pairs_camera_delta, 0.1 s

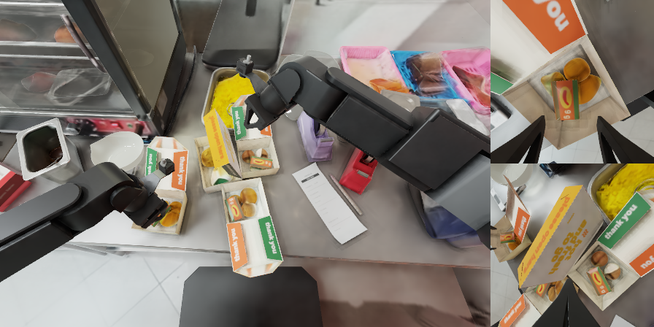R 7 -93 516, -52 35 78, 61 -48 63, 0. L -225 111 532, 5 43 90, 78 55 -31, 54. Base. Camera 595, 0 -49 -87

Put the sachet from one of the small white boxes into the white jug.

R: position x=+0 y=+0 z=+0 | L: position x=-2 y=-2 z=+2 rotation rx=+0.2 ry=-0.6 rz=-1.0 grip=+1 | base forward=+0 left=+0 turn_left=+0.0
